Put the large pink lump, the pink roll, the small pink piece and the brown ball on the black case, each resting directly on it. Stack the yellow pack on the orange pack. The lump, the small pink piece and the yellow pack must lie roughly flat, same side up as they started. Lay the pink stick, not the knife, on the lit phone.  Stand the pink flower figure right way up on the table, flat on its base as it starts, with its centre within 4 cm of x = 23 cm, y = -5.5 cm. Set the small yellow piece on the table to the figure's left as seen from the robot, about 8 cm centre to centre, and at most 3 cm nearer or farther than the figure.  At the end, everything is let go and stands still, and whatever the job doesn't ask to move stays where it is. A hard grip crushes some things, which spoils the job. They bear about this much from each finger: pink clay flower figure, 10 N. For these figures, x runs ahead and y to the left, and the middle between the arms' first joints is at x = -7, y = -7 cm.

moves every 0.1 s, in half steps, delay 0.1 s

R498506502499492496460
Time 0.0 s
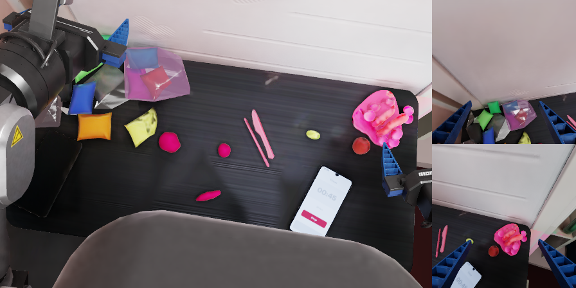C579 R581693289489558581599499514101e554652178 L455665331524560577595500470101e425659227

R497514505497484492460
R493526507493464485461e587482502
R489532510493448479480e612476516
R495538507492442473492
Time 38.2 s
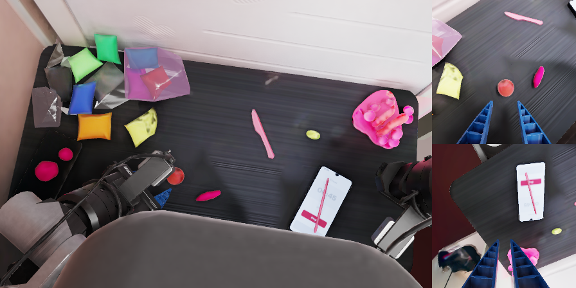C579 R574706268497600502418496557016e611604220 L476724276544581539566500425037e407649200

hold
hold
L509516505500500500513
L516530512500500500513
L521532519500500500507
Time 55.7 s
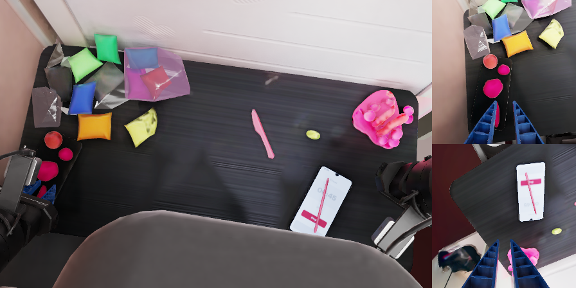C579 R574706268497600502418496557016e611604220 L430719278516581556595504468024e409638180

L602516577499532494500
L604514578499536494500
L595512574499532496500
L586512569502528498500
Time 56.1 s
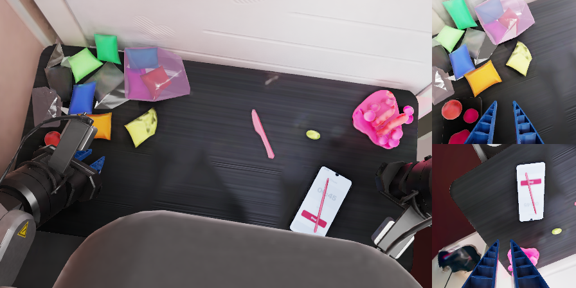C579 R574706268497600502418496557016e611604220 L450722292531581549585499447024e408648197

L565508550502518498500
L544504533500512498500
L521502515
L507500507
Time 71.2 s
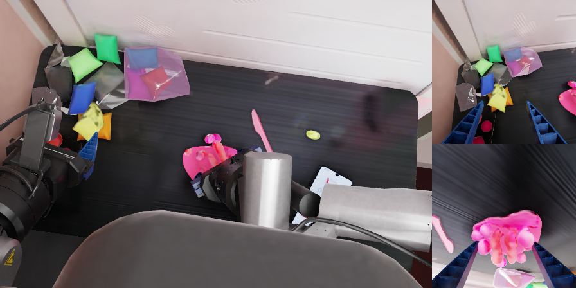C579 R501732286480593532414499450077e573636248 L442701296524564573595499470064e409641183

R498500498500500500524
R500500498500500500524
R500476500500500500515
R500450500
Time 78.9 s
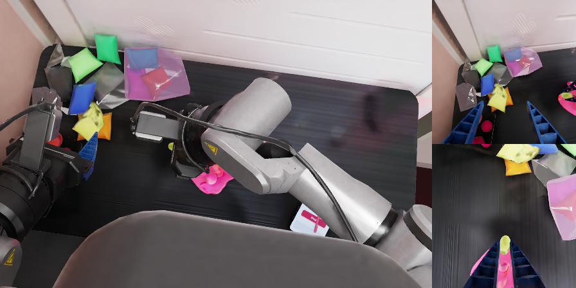C579 R478725291458590507513499599014e554647242 L442701296524564573595499470064e409641183

R500550498
R499538496
R497528496e496494511
R497522496e498492514
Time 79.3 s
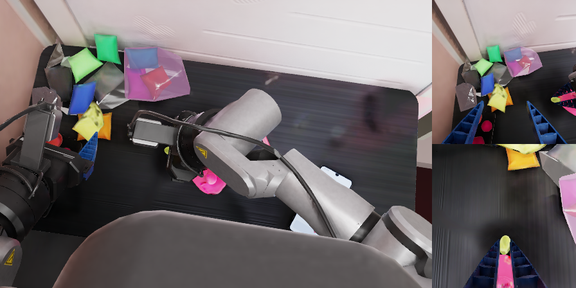C579 R477734290458590507514499599014e550647242 L442701296524564573595499470064e409641183

R502514502
R502512502
R498506500
hold
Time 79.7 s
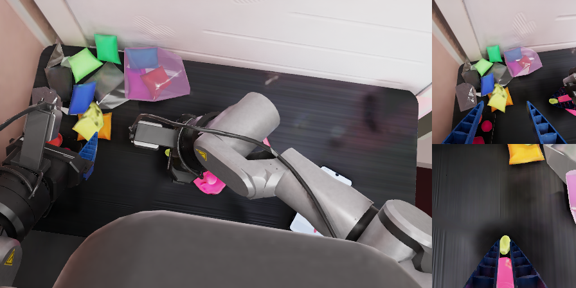C579 R478736291458591507514499599014e550647243 L442701296524564573595499470064e409641183

hold
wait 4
R500498500500500500515
R500498500500500500515
R500478500500500500513
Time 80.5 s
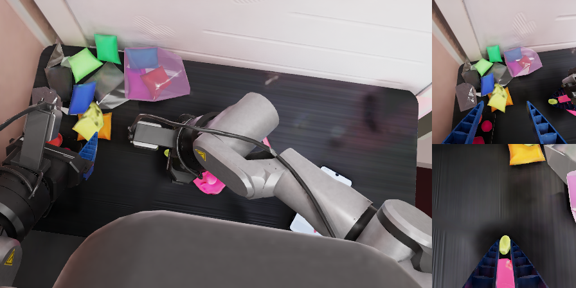C579 R478736291458591507513499599026e551647243 L442701296524564573595499470064e409641183

R502458500
R509424503503500504500
R517400503501500506500e565480512
R552408498502500512500e594478493
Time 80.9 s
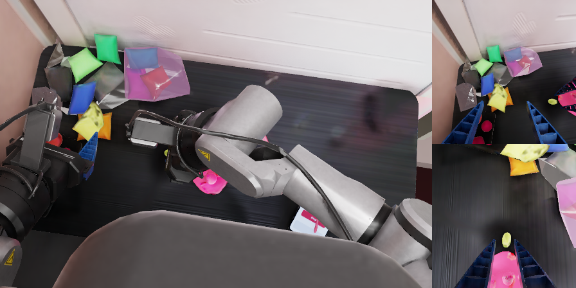C579 R479722290456590506514501599028e559645243 L442701296524564573595499470064e409641183

R586424494504498514500
R605446487504502512500
R597448488504502512500
R571464490501502508500
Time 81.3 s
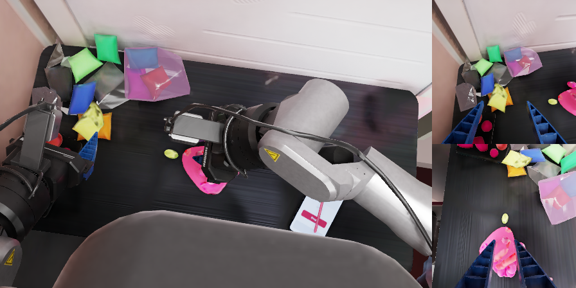C579 R496709287448585507513499599028e577641238 L442701296524564573595499470064e409641183

R550476496501502504500
R522488496
R510496500
hold
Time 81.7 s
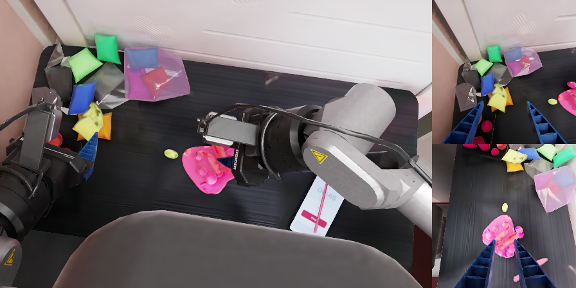C579 R502706287446584508514499599028e584638234 L442701296524564573595499470064e409641183

hold
hold
hold
hold
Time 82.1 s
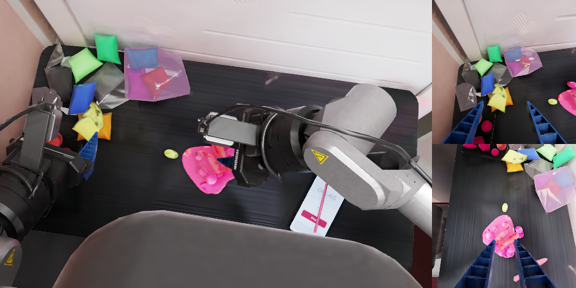C579 R502706287446584508514499599028e585638234 L442701296524564573595499470064e409641183

hold
hold
hold
hold
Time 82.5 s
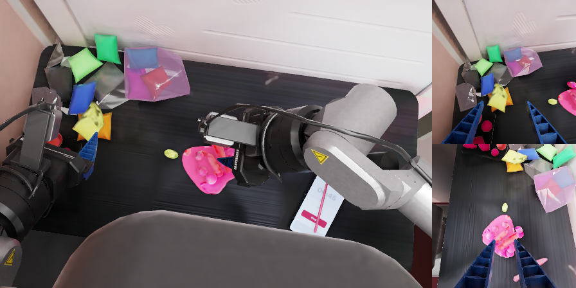C579 R502706287446584508514499599028e585638234 L442701296524564573595499470064e409641183

hold
hold
hold
hold
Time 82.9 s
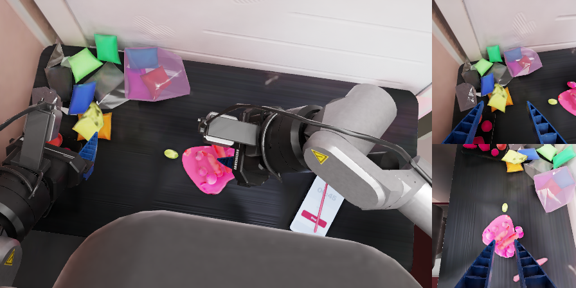C579 R502706287446584508514499599028e585638234 L442701296524564573595499470064e409641183

done
